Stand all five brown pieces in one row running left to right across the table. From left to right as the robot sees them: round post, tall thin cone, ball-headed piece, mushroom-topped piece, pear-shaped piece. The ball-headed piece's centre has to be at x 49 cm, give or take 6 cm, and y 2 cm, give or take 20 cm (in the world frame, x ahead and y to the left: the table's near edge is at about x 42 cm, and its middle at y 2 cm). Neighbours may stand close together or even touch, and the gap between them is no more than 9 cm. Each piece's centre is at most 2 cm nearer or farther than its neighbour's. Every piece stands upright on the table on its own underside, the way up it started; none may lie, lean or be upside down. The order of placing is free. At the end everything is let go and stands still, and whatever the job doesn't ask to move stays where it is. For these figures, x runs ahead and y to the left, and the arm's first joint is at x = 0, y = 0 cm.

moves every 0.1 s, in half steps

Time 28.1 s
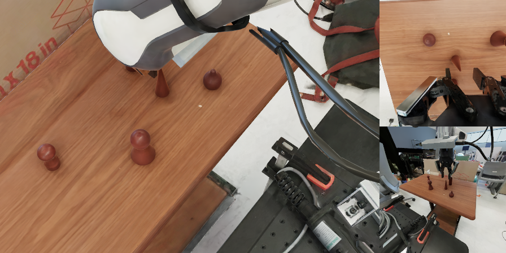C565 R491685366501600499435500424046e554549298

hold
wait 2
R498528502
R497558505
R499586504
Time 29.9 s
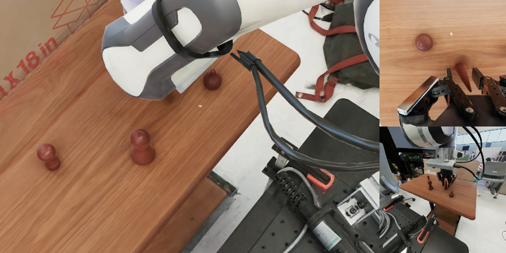C565 R490702367500600499435500424042e548557305

R506502497502500500460
R504500497500502500468
R502478498500502500478
R502456498500500500481
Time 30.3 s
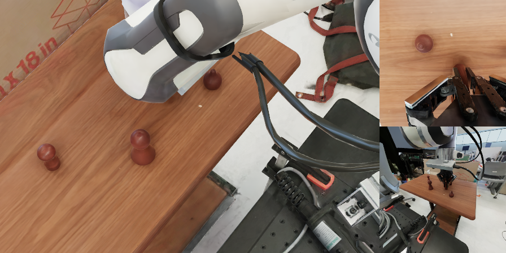C565 R491703367500600500435500424019e548557305

R498414486500500500481
R493376473500500498481
R482368434
R468372400
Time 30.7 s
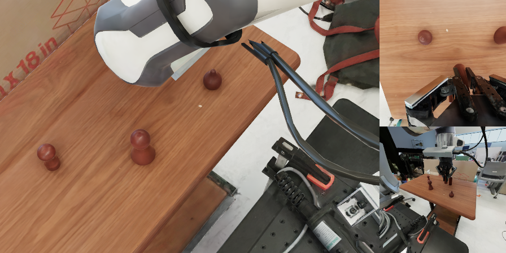C565 R488689365499600501435500424019e552551299

R464410380
R466446376
R471474385
R485488419
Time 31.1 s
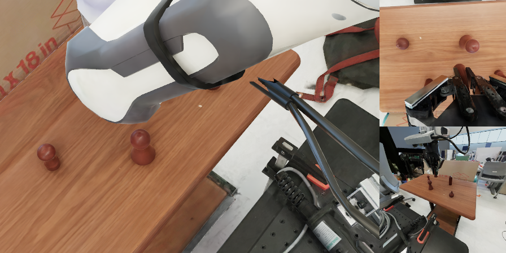C565 R481680350499600501435500424019e555545290

R485492426
R479490427
R471488416
R475488429
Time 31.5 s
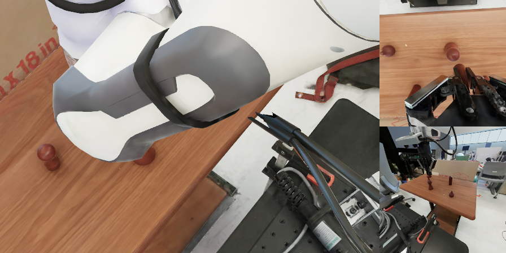C565 R477681338500600500435500424019e554544286

R472490426
R470492424
R473492430
R477520439
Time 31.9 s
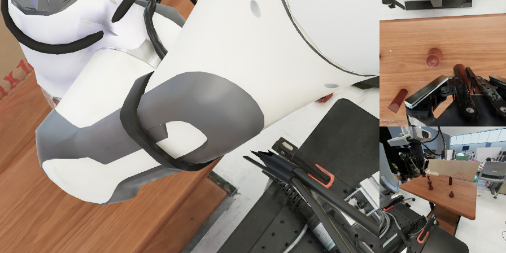C565 R472681327501600500435500424018e553543284

R481546453
R485564464
R488574478
R488574488
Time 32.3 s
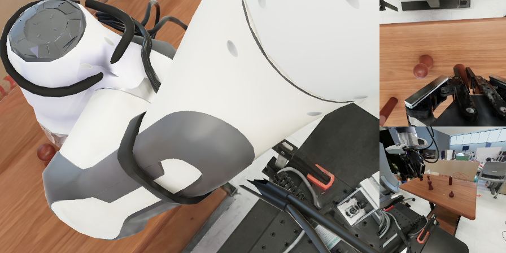C565 R472689322500600500435500424018e550545284

R487564494
R487554498
R486540501
R487532504
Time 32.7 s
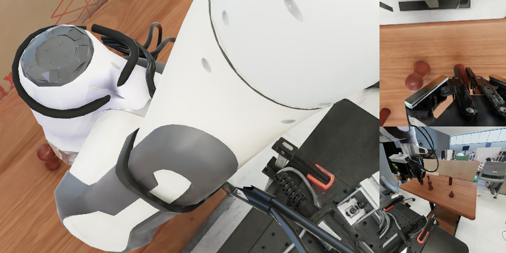C565 R472697321500600499435500424018e546549287

R485526507
R485518507
R483518507
R483518505
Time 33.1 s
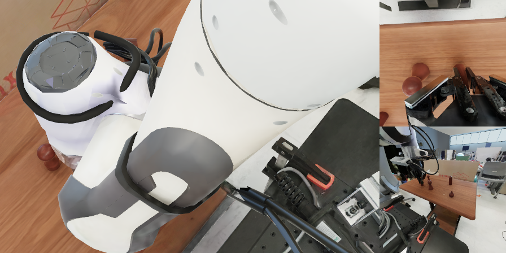C565 R472700321500600499435500424018e544550288

R485520505
R485522507
R485518507
R485514507
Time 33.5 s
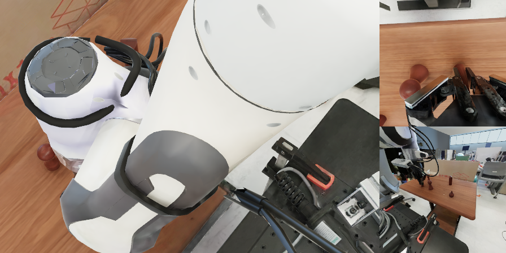C565 R472702321500600499435500424018e543551289

R485508507
R485506507
R485504507
R485504507
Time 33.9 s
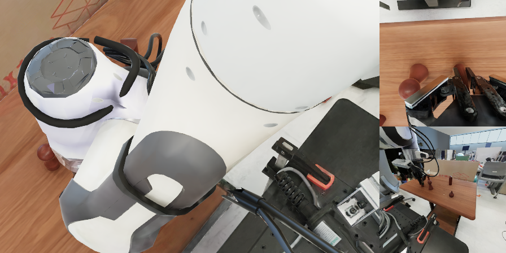C565 R472702321500600499435500424018e542552289

R489504504
R492504501
R498504500
hold
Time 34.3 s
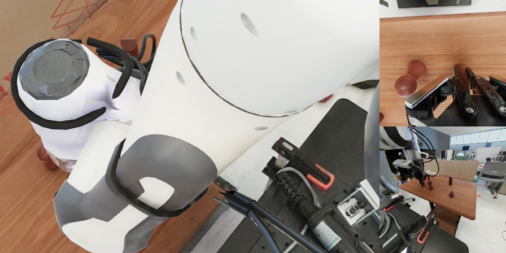C565 R469702321500600500435500424018e541553289

hold
R504500499
R504500499
R504500499
R504500499
R504500499
R504500499
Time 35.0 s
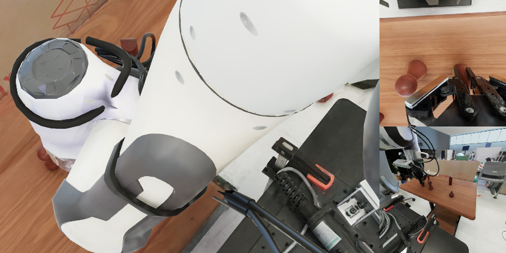C565 R470702321500600500435500424018e541553289

hold
hold
R504500499498500500527
R504500499498500500527
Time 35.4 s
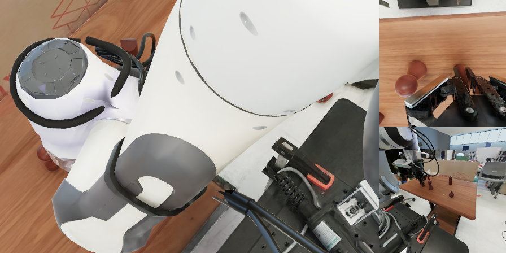C565 R470703321501600500435501424023e541553289

R504500499498500500527
R500498502500500502519
R498480502500500502510
R498462500
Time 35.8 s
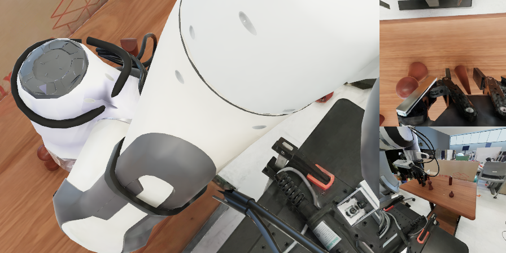C565 R470703322501600500435501424046e541552289

R485428507
R474396513
R442392529498500502507
R416402540498500502507
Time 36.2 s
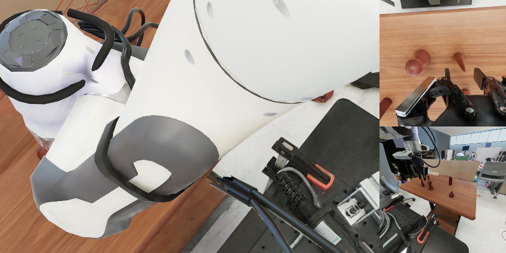C565 R466692325502600501434502425051e544550287

R404434544496498503505
R400464544
R415492536
R426508528
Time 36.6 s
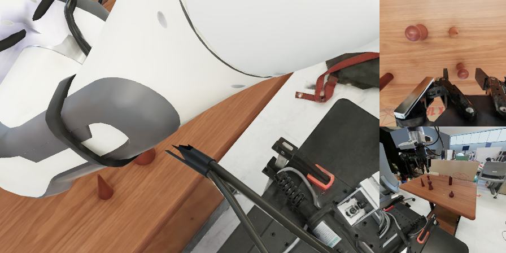C565 R454684332501600502434502425053e542552288

R448514515
R464512504
R477506498
R483500495
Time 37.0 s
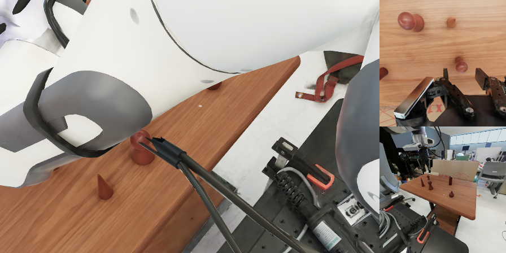C565 R450686334501600501434502425053e539555290

R489498494
R493498497
hold
hold
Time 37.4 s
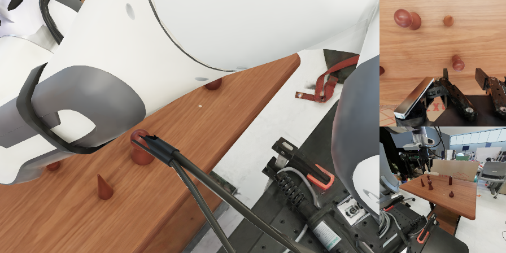C565 R449685333500600499435500424053e538556291

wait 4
R498520498
R496542499
R498570498
R496590501
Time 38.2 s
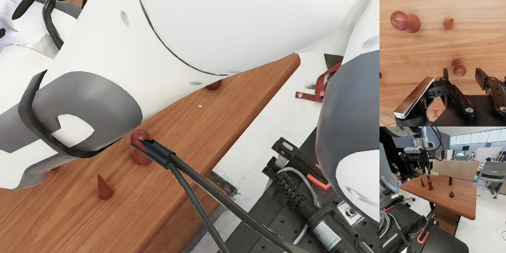C565 R450691332502600498435500424053e537558292

R492574503
R491548506
R490520510505500503500
R490500512507500505500
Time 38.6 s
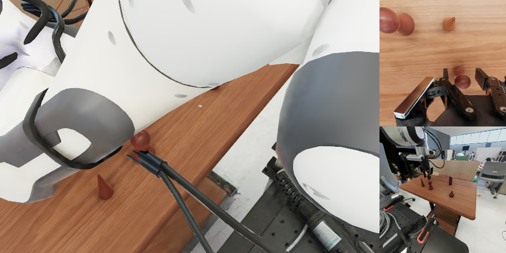C565 R450699332502600497435499424053e534562294

R490494512507500505500
R496496509505500503500
R501498506
R504500501
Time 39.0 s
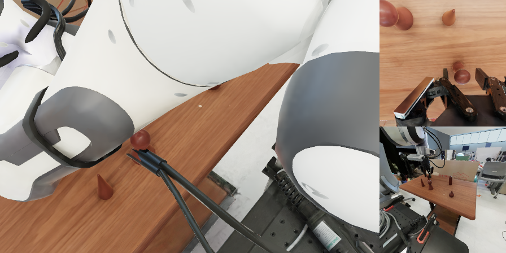C565 R448698333500600498435499424053e533562294

R504500499
R504500497504500497460
R506500497502500498460
R506500497502502500460
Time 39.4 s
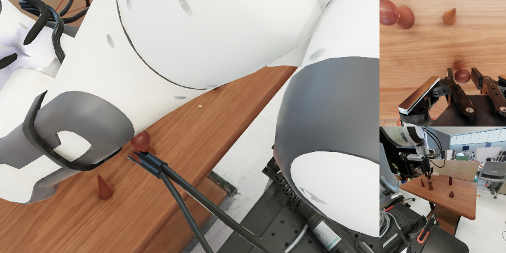C565 R448698333500600500436500424034e533562293

R506500497500502500460
R506478499500502500470
R506456499500502500472
R524416508500500500472
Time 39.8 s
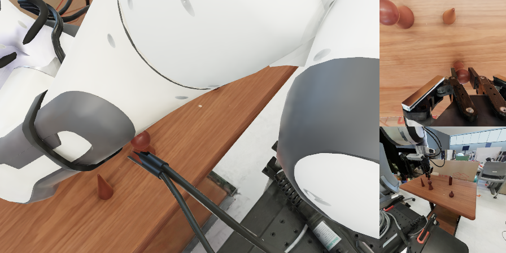C565 R448696334499600500435500424028e534560292

R545382514500500498472
R575390521
R594412526
R606440526495498497490
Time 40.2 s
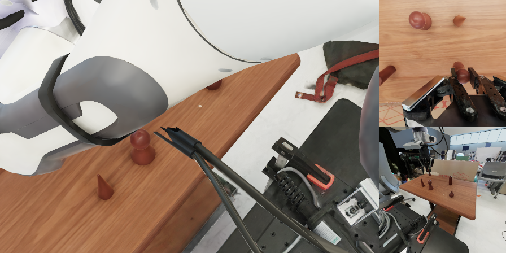C565 R455682338499600503434502425028e542552290

R588466517493496497490
R586480515493496497490
R584488515494496499490
R589490521494496501490
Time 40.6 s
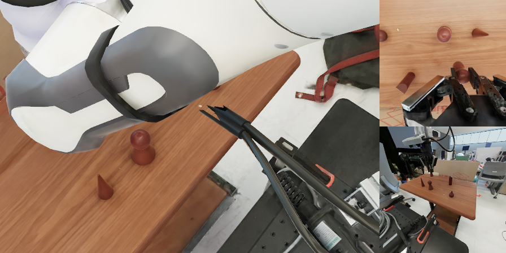C565 R466680342502600502434503425028e548548289

R572490516494496503490
R573490519495498505490
R573492521495498505490
R580494526495498505490
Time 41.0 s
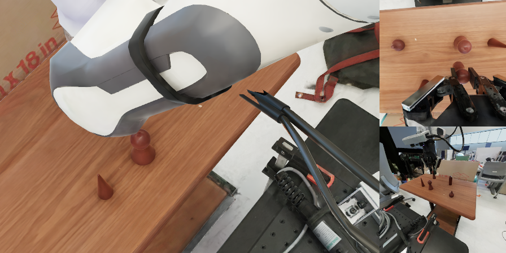C565 R480680347503600502434503425028e554545289

R565494521495496505490
R562508519495496505490
R562520519497496505490
R565532521497498505490
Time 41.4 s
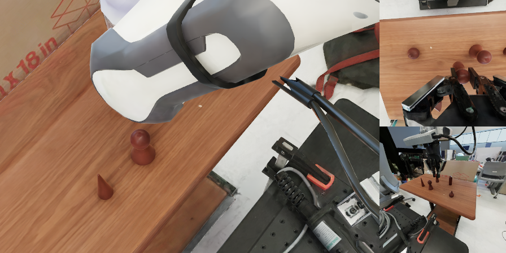C565 R489682351503600501434503425028e557544290

R552528517497498505490
R535536512497498507490
R516542507497496507490
R505548505497496505490
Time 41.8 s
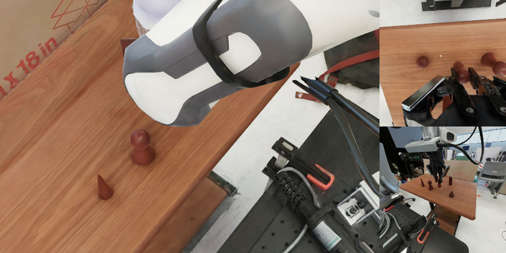C565 R498688353502600502434503425028e558544291

R501548506495498505490
R499544508495498505490
R496536511497498505490
R494530509
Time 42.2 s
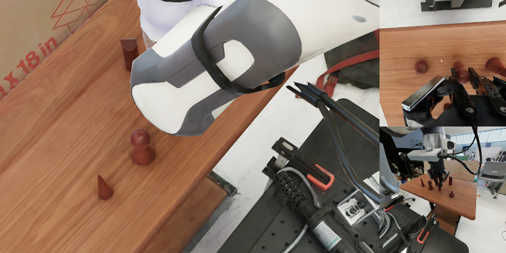C565 R499694353502600501434502425028e556546294

R491520508
R491520508
R491520508
R492522510
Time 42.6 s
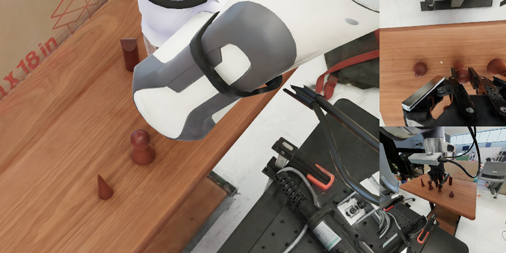C565 R499696353502600501434502425028e555547295

R492524510
R492518510
R492514510
R490508510
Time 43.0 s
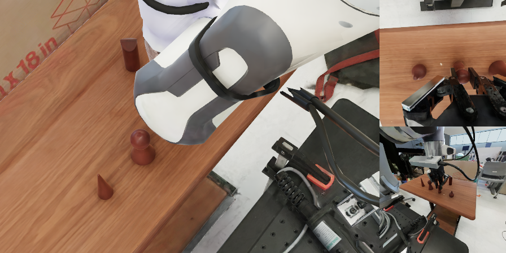C565 R499698353502600501434502425028e554548296

R490506512
R490504512
R490504512
R490504510
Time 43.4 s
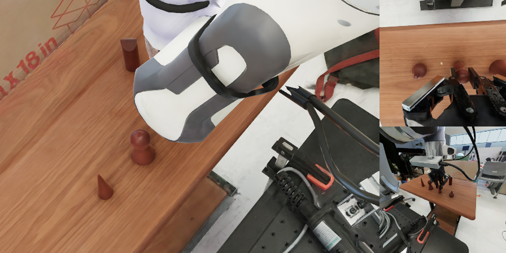C565 R499698354501600501435501424028e554549296

R491506508
R492504501
R494504499
R495500497
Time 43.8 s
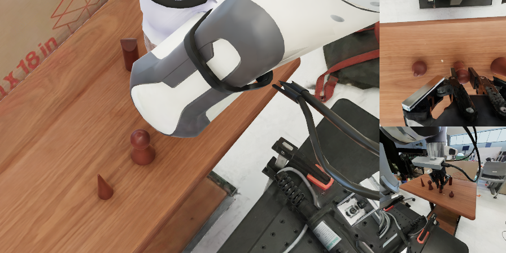C565 R498699355500600500435500424028e553549297

R499500496
hold
hold
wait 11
R502498500500500500525
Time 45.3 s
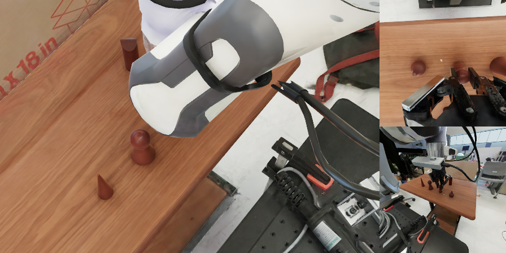C565 R498699354500600500435500424028e553549298

R502498502500500500525
R502498502500500500525
R501496504500500500517
R497476505500500500508
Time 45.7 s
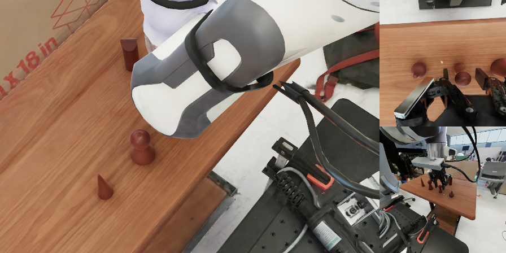C565 R498699354500600500435500424053e553549297

R495454505
R476430527
R458406548
R431412579
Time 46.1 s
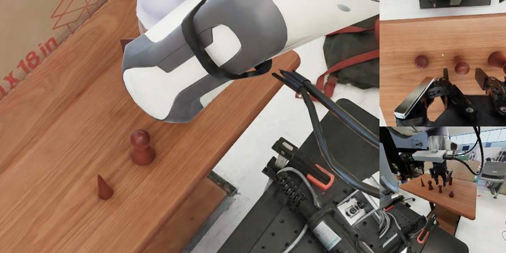C565 R495692358500600500434500424053e554548297

R412430601
R407460606
R408486608
R421508591
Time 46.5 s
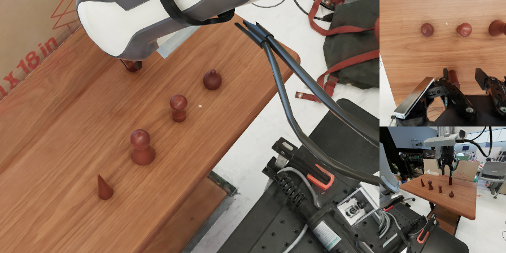C565 R484683371500600501434500425053e552551299

R434516575
R454514551
R469508532
R479500520
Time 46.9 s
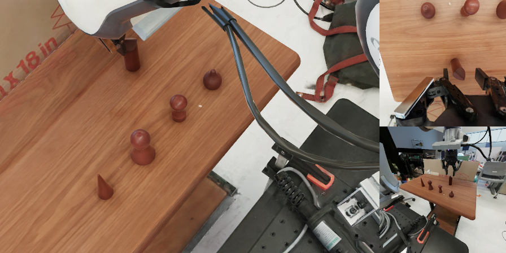C565 R479686377500600500434500425053e548557304

R486494513
R490492510
R491494508
R495498505
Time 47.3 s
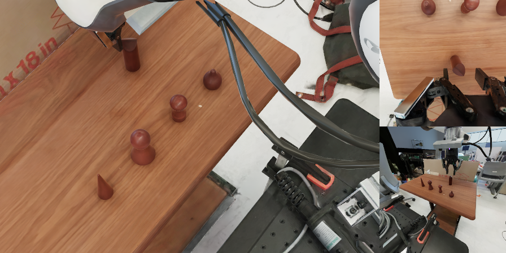C565 R478685378500600500435500424053e547558305

R498502502
R500504502
hold
hold
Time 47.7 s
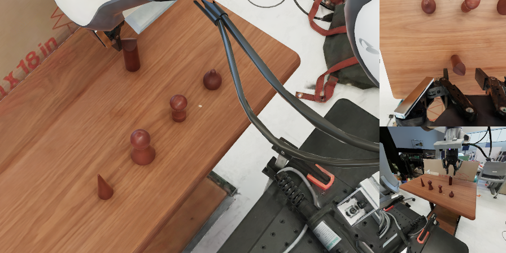C565 R477685379500600500435500424053e547558305

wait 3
R498520502
R495542505
R496570503
R496590503
